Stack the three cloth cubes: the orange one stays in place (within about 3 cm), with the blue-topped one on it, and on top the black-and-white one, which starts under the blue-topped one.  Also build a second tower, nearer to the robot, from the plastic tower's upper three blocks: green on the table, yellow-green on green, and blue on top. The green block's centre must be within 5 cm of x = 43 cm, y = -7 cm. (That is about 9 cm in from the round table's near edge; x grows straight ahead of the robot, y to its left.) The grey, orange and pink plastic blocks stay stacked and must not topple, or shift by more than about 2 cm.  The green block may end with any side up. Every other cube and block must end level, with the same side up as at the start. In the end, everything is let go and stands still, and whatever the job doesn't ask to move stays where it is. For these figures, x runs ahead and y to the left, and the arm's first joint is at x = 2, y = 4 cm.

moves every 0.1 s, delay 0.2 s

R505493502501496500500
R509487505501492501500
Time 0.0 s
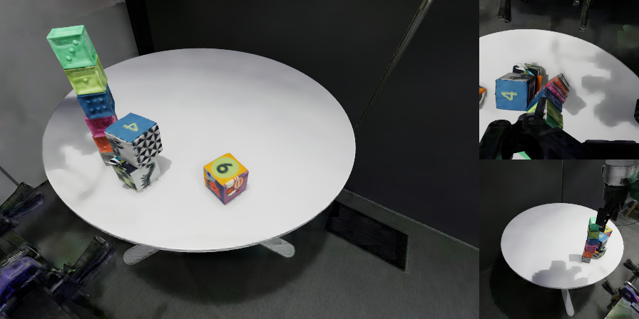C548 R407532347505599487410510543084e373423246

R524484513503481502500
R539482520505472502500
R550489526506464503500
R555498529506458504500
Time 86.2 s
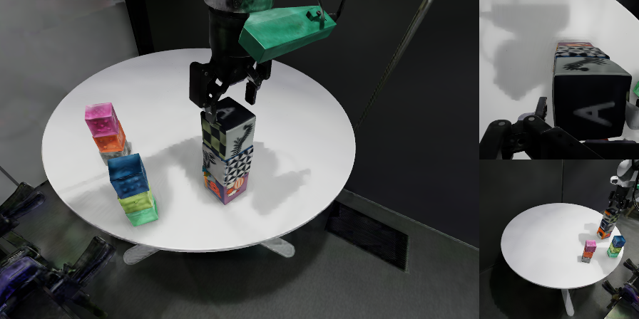C548 R504562334500600502425501434084e416438278

R500477497497500500500
R502489497496500500500
R503498497496500500500
R503501498496501500500
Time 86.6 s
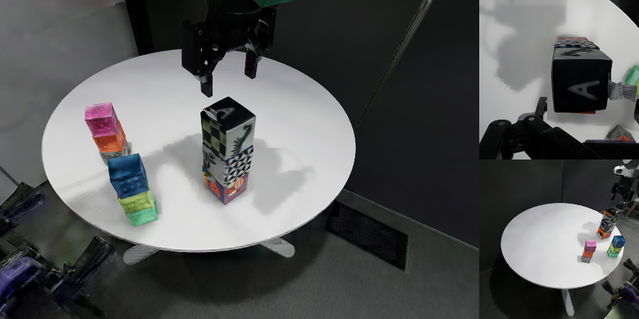C548 R503551334500600503425502434084e412434274

R504502498496501500500
R504502498496501500500
R504501500
R505501502
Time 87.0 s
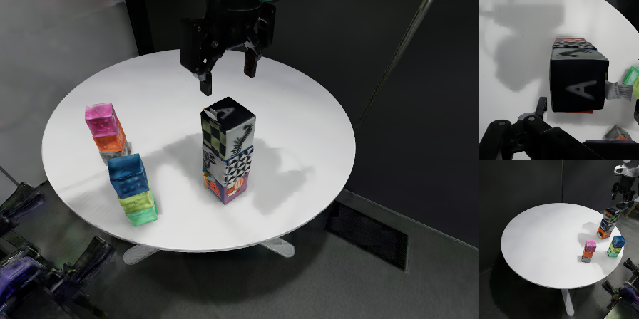C548 R502550333500600502425501433084e412434273

R505501502
R504502502
R503502501
hold
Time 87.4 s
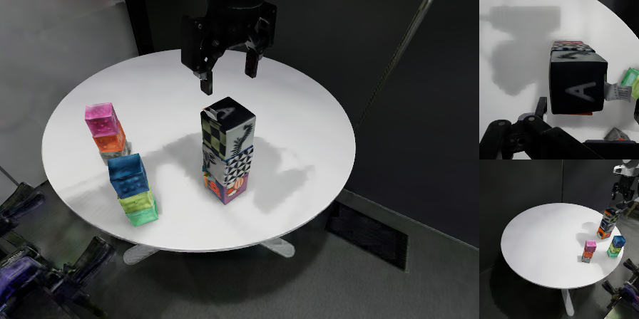C548 R503550333500600500425500434084e412434274

hold
hold
hold
hold
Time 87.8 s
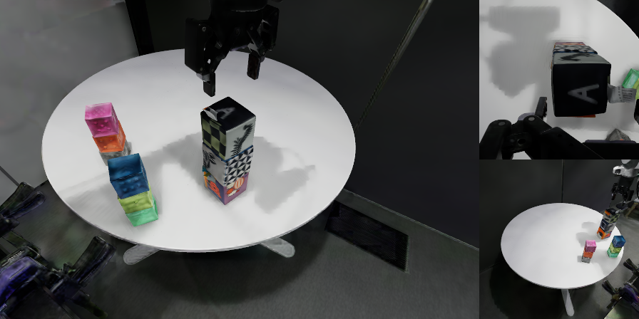C548 R504551334500600499425499434084e413435275

hold
hold
hold
hold
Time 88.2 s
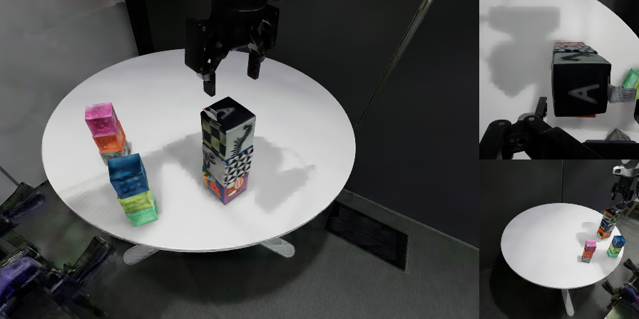C548 R504551334500600499425499434084e413435275

hold
hold
hold
hold
